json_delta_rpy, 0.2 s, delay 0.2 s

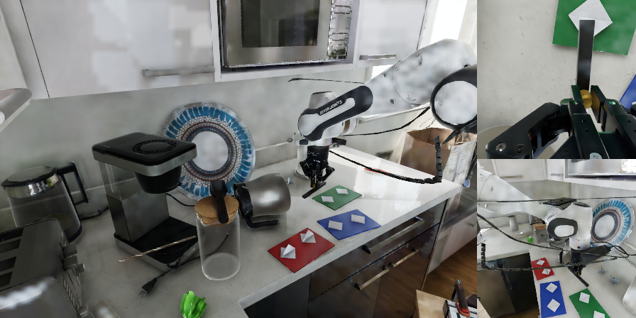R 511 -372 94, -1 -1 -100, -97 25 1, 16. Camera 281 533 576, 49 -78 -38, -85 -52 -3

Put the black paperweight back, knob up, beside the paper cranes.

{"arm": {"position": {"x": 11.9, "y": -5.8, "z": -21.3}, "rotation": {"roll": -0.2, "pitch": -0.2, "yaw": 0.0}, "grip": 0.00}}
